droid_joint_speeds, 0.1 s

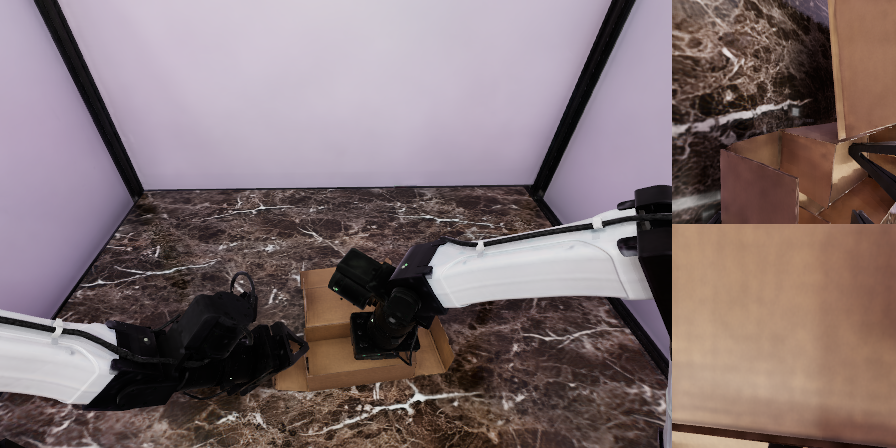R joints 62 114 76 -39 7 51, 233 -58 16, 21 13 -97, 12 -99 -11, 0. L joints -58 88 32 12 -4 -72, 205 87 44, 44 -58 -69, 9 -73 68, 65. Camera -87 1 580, 76 0 -65, 0 -100 -1

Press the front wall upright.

[0.00, 0.00, 0.00, 0.00, 0.00, 0.00, 1.00, -0.02, 0.00, 0.12, -0.13, 0.00, -0.02, 0.29]
